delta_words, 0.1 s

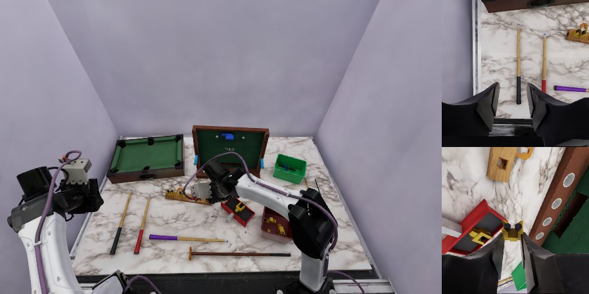R 23 748 442, -21 90 37, -19 -41 89, 27. L -421 616 329, -3 71 70, 100 0 5, 41. Camera 840, 1 73 68, 100 -1 0

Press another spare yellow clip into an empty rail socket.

R left 22 up 19 away 6 tipaway 6 cw 10 tipleft 11 close 27 L right 0 open 1
